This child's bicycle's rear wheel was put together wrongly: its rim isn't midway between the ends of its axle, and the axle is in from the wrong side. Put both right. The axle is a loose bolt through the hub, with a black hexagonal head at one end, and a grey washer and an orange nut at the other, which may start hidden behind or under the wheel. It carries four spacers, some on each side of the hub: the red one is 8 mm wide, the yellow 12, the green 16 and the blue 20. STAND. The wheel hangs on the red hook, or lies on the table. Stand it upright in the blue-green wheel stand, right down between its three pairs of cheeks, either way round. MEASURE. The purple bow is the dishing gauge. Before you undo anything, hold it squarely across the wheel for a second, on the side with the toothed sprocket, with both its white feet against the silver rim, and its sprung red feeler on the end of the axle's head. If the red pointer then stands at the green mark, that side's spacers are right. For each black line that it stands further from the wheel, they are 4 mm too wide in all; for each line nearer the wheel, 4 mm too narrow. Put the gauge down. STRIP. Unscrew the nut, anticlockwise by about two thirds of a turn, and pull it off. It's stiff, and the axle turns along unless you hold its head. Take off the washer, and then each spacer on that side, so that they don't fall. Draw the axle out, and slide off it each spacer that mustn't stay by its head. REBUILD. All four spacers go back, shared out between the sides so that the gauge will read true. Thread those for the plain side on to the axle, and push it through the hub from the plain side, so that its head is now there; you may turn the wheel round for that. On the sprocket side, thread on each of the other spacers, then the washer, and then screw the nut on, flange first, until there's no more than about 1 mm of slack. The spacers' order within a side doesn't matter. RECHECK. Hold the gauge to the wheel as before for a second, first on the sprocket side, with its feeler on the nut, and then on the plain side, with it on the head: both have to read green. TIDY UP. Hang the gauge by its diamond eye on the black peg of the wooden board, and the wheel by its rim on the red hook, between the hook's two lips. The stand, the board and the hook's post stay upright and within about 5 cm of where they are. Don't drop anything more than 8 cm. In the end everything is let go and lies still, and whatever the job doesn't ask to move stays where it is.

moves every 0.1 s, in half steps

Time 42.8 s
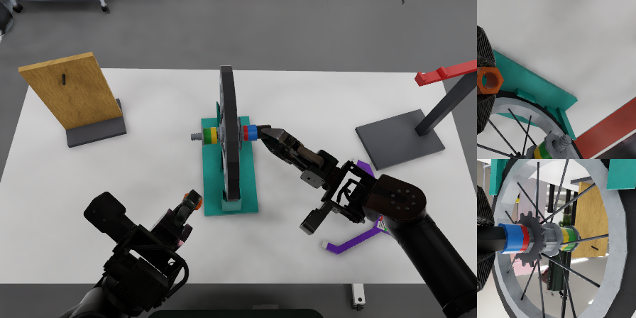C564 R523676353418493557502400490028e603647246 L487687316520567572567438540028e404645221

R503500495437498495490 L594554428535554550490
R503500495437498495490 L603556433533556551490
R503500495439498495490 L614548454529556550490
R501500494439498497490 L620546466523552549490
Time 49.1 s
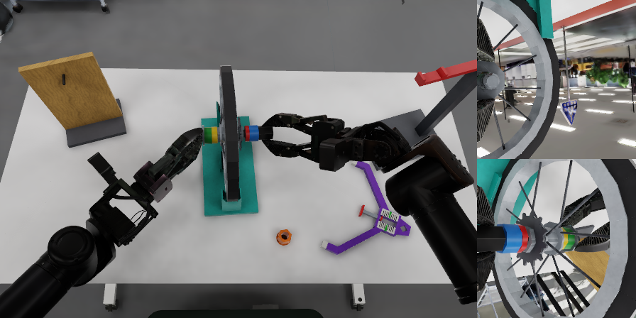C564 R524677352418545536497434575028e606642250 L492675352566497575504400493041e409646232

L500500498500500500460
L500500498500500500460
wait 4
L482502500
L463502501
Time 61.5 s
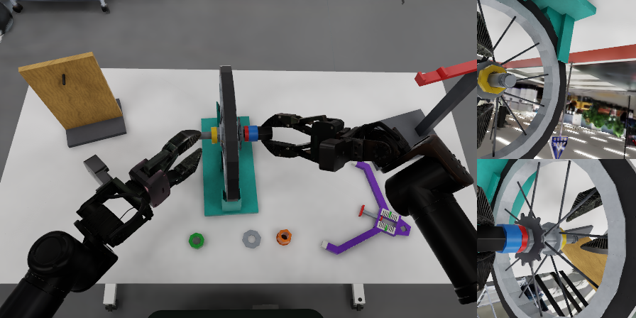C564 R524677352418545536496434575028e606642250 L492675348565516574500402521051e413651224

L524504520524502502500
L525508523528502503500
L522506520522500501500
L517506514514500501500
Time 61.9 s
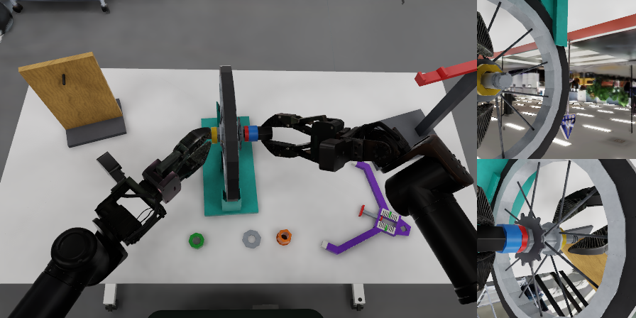C564 R524677352418545536496434575028e606642250 L497676351566504575502400504051e417653227

L506502510508500500460
L501502504502500500460
L500502500500500500460
L500500500500500500467
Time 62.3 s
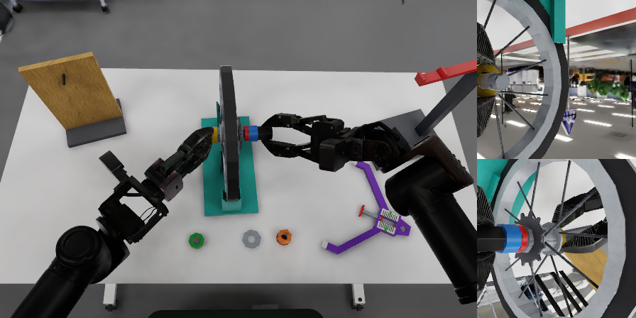C564 R524677352418545536496434575028e606642250 L497676352566503575502400502033e418654228

L500500500500500500467
L500500500500500500467
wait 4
L480500499
L461498499
L436500499
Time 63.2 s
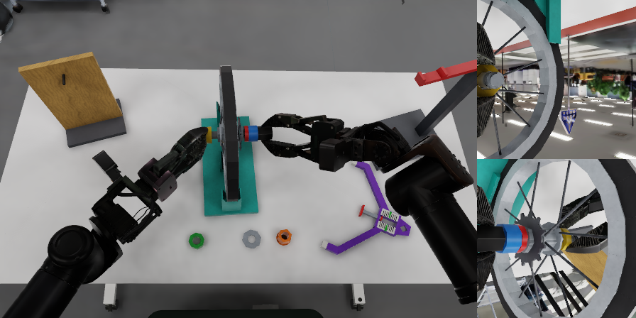C564 R524677352418545535496434575028e606642250 L493675352566502575502400502033e415652228

L427502496
L420502497
L423502495
L439528473504504536490
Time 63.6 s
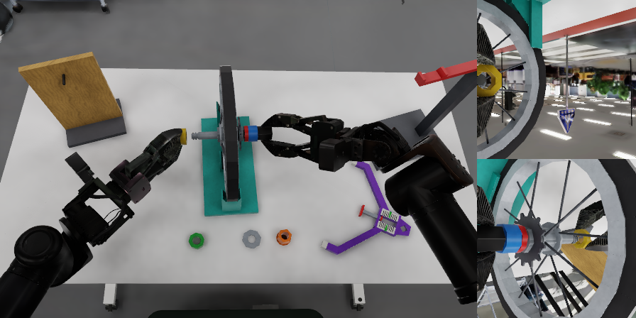C564 R524677352418545535496434575028e606642250 L479677350566505575507400501033e408647226

L452552453508510570490
L468556439509516582490
L477558435510516585490e451452472
L481558434510516585490e463458474
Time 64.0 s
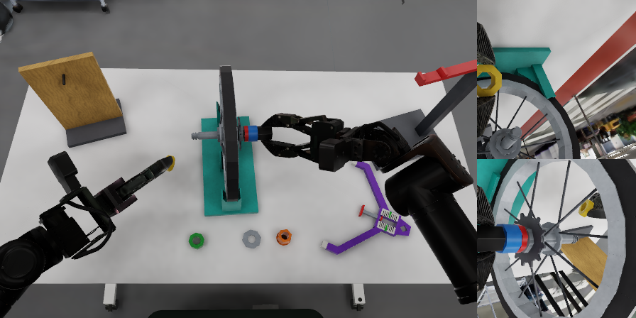C564 R524677352418545535496434575028e606642250 L471690339559540570562422492033e397637221

L484556432509516582490
L483556434510518585490
L489558429508518584490
L490562432507516582490
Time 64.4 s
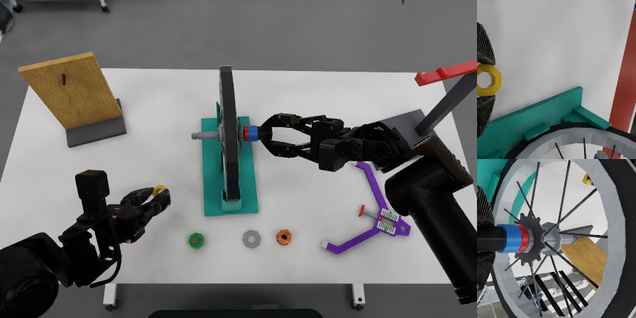C564 R524677352418545535496434575028e606642250 L465703327532566569595475480033e393631220

L493560436508518578490
L504550460504512544490
L513538482501506513490
L500528498
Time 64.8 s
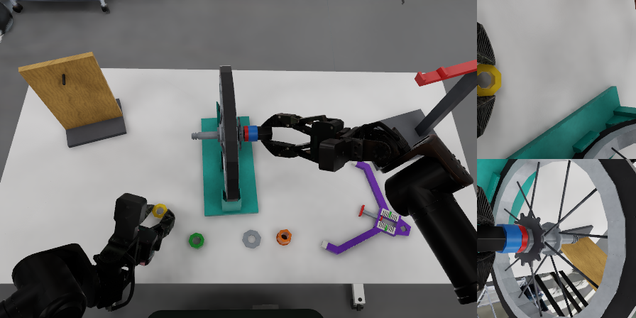C564 R524677352418545535496434575028e606642250 L465712320517570569596503473033e395635221

L500522498
L500510500
L500504500
hold
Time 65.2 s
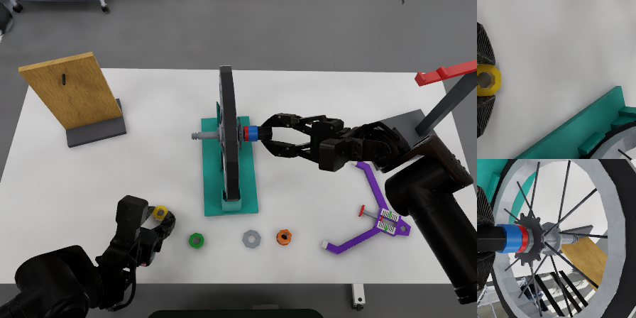C564 R524677352418545535496434575028e606642250 L465714320517570569596503473033e396636221

hold
R524502502 L500500500500500500515
R547502503 L500500500500500500515
R572502507 L500500500500500500514
R582502510 L500498500500500500506
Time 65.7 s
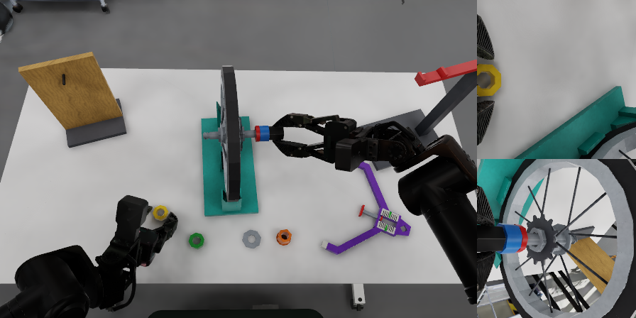C564 R532677352417545535496434575028e608640250 L465714320517570569596503473046e396635221

R586502511 L502472492
R585502513 L501448486500500498500
R587502513 L533432473505504481500
R587502513 L568434459507506465500
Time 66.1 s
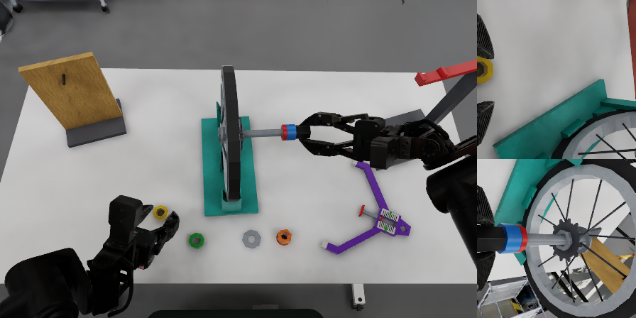C564 R547677353417545534496434575028e612637250 L470704317525567570596494472047e393631219

R585500506502504500490 L590444444505508454505
R582498500503504503490 L596448443504510450505
R543490451519508513490 L597450448506510450500
R505476411535512525490 L598450454506510450500
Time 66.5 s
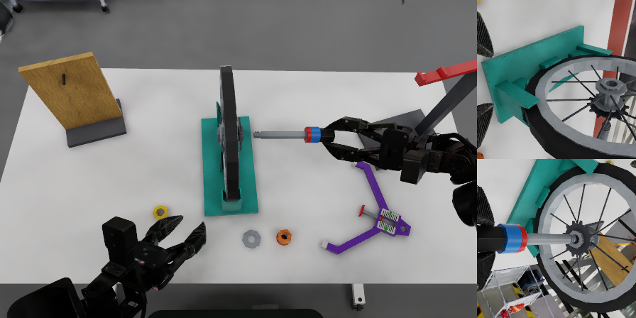C564 R558676350417539540500429571028e615636247 L487693308548552571588467465051e391629213

R483492368535508527490 L604450462505510448500
R481494368533510527490 L604448472505508446500e550558457
R482486374535510527490 L606446487505508446500e567570463
R484486374536510529490e473536382 L604448495505508446500
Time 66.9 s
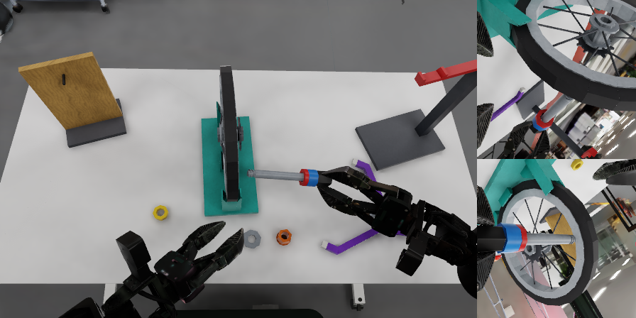C564 R552674321414508551520414547028e620642218 L512680302571522567562435456051e403642205

R490488405527510523490e463536408 L605442507508508444500
R497488435518510519490 L606444512508508444500
R506482477512506511490 L582456512506506458500
R507488498505504505490 L557470510503504470500
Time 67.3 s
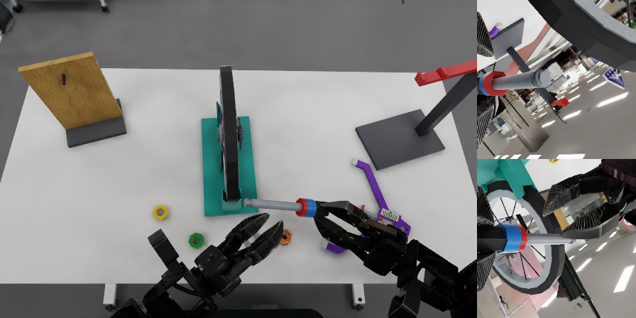C564 R549674308416494553530412537028e614647206 L530669303577493564535421449051e418654204

R512488511 L527486507501502486500
R508488510 L510498502
R508488510
R508488510
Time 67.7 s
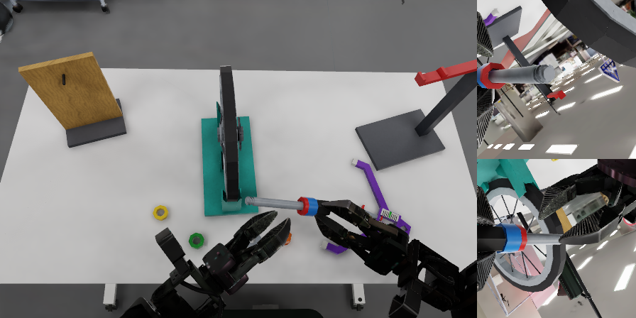C564 R550673309416493554530412536028e614647206 L533668304577490563531420449051e422656205

R506492508
R505494505
R501498502
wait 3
L514498510502502499500
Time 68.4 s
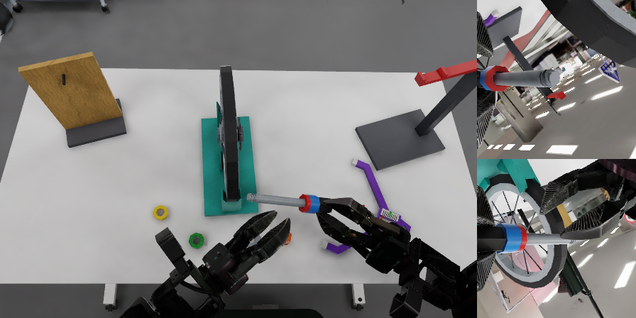C564 R550672309417492555531412535028e614647206 L533668304577490563531420449051e422656205

L526498521504504499500
L538496530506504499500
L541496533508504500500
L535496525506504499500
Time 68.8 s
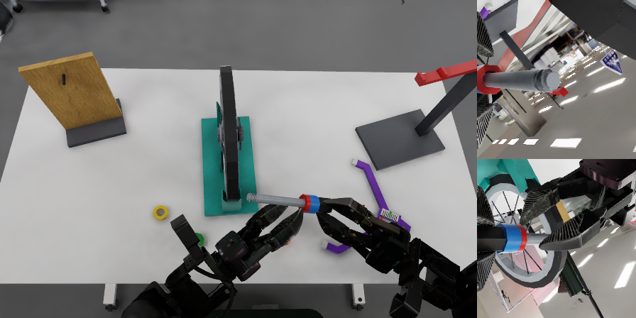C564 R550672309417492555531412535028e614647206 L540668309579487560530422444051e428659211

L526498519
L514498510502502500460
L505498503500502500460
L500500500500500500460
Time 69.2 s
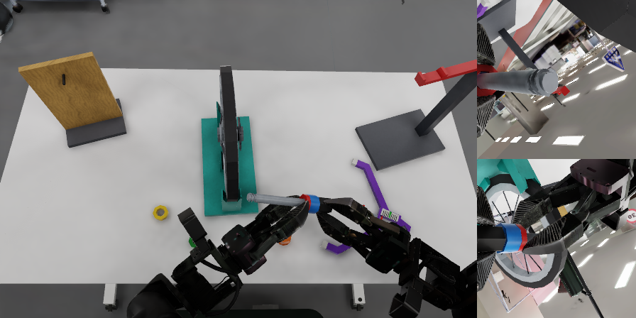C564 R550672309417492555531412535028e614647206 L542668311580487559529423443033e430660213

L500500500500500498467
L500498500500500498467
L500500500500500500467
hold
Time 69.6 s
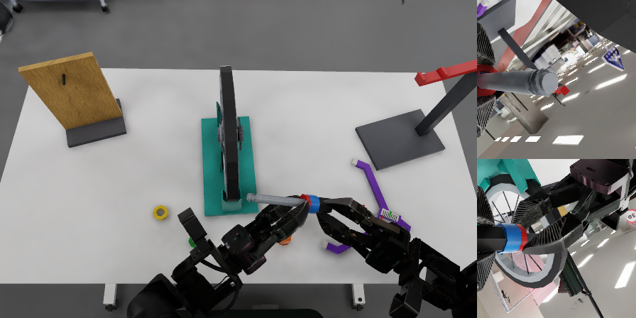C564 R550672309417492555531412535028e614647206 L542668311580486559529423443033e430660213

hold
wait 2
L484492500
L465486500
L447482499
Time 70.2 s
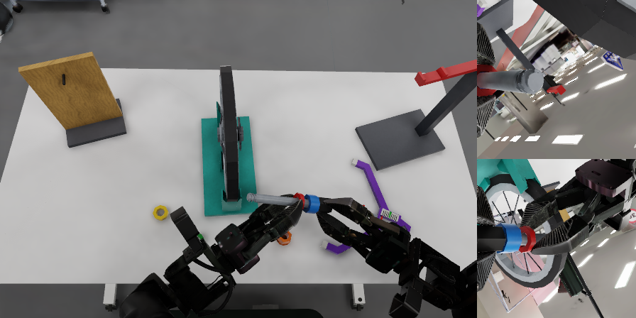C564 R550672309417492555531412535028e614647206 L539667311580486559529423443033e427659213

L439478497
L435476498
L435476498
L435478498
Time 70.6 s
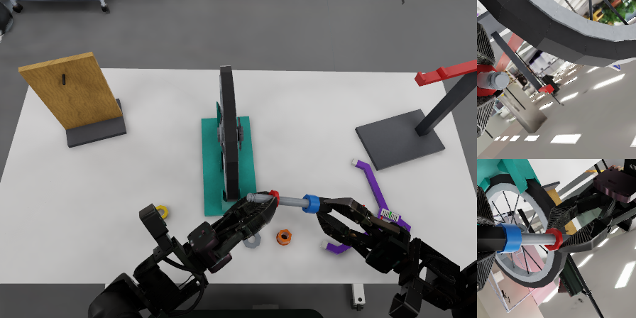C564 R550672309417492555531412535028e614647206 L527662311580486559529423443033e416653211

L435478498
L433478498
L433476498
L439498489499496512490e452454478
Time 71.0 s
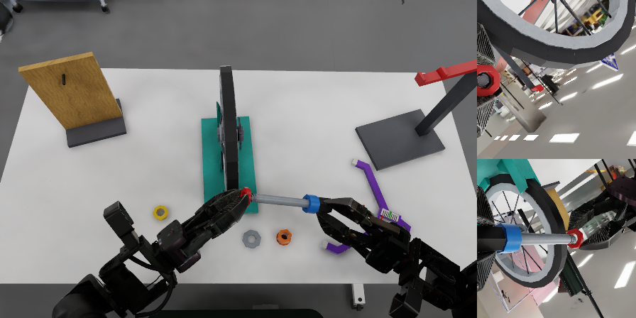C564 R550672309417492555531412535028e614647206 L513657311580486559529423443033e406646209

L445520480496494526490e451448474
L467566459490488549490
L485600445487484569490
L498614442484484574490
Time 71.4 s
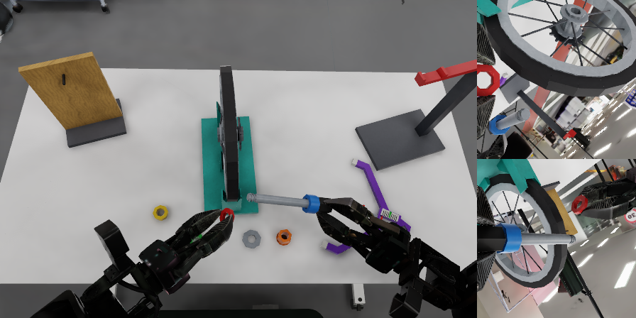C564 R550672309417492555531412535028e614647206 L505674303570523567564439454033e398637205

L499616454485484577490
L500614484485482579490
L504610507487482577490
L508594525492486568490
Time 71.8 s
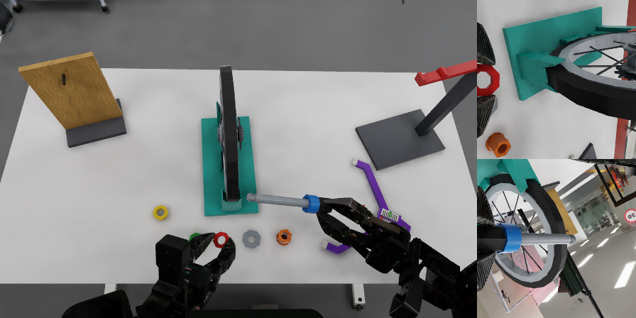C564 R550672309417492555531412535028e614647206 L502700300534563570594482470033e408647209

L508594527489488561490
L507566520494492533490
L512540511500498510490
L501530502
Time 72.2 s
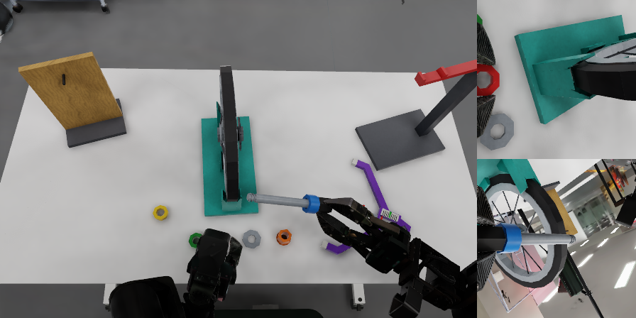C564 R550672309417492555531412535028e614647206 L503712303516571569597502475033e421656215

L504522499
L501510502
hold
hold
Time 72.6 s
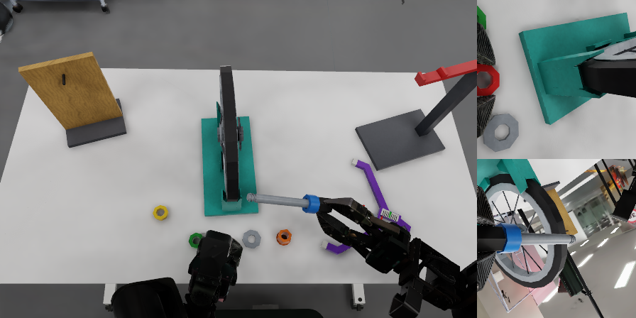C564 R550672309417492555531412535028e614647206 L503714303516571568597502475033e421656215

hold
L502498500500500498515
L502498500500500498515
L500498500500500500514
L498498500500500500506
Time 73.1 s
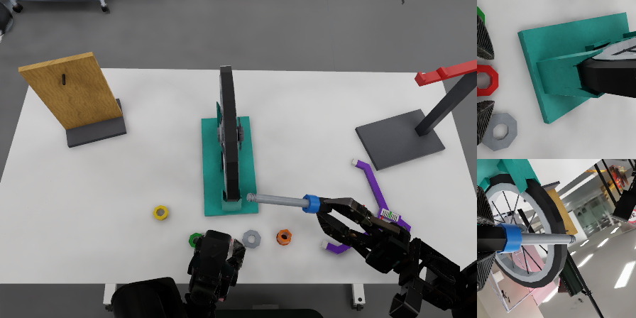C564 R550672309417492555531412535028e614647206 L503714303517571569597502475046e421656215

L498474493
L495452488
L458450504
L421462522
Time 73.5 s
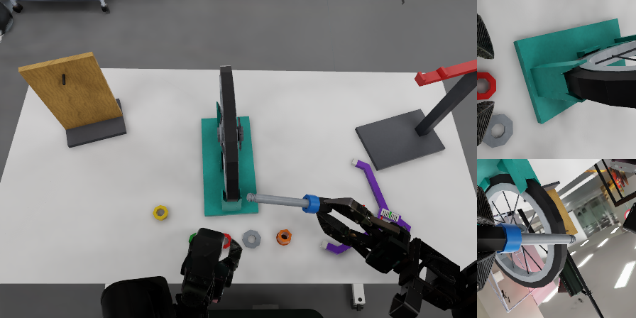C564 R550672309417492555531412535028e614647206 L501707302518571568597500474047e418655215

L390476537
L390482539502500500500
L385486540
L385488540500500500500
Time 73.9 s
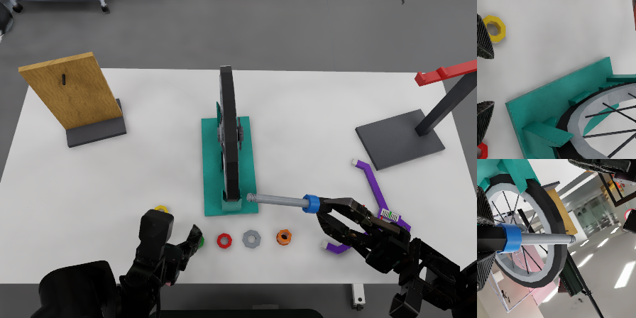C564 R550672309417492555531412535028e614647206 L480703309519571568596500474047e402642215

L400498537
L411510536e468460494
L452520521e492490492
L480522514
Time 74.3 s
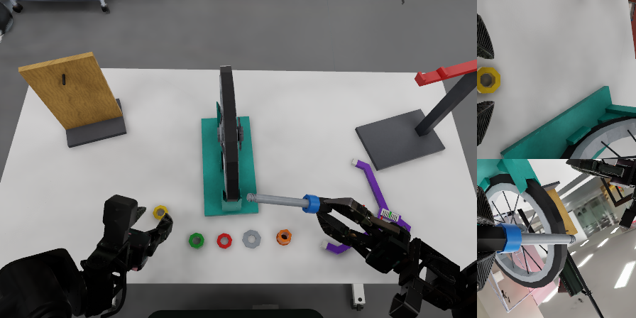C564 R550672309417492555531412535028e614647206 L464705316518571568596501474047e394634215

L501514504
L501504502
hold
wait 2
L505526514
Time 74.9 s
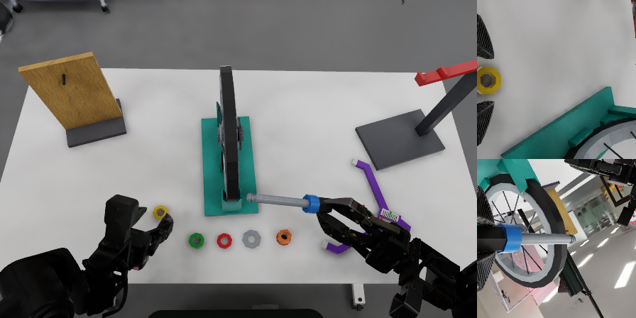C564 R550672309417492555531412535028e614647206 L464706317518571568596500474047e395635215

L508552527
L506550516
L503530505
L500512500500500500460
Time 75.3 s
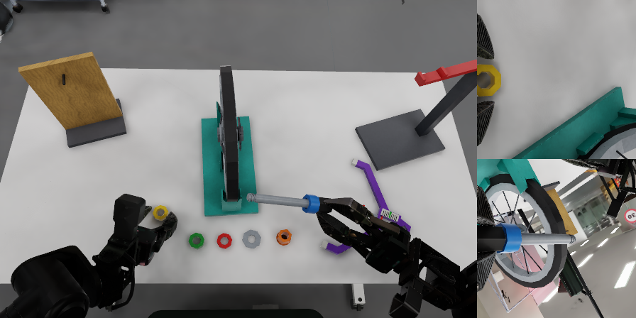C564 R550672309417492555531412535028e614647206 L465714320518571568596500474047e399640216

L500504500500500500460
L500500502500500500461
L500500500500500500467
L502500500500500500467
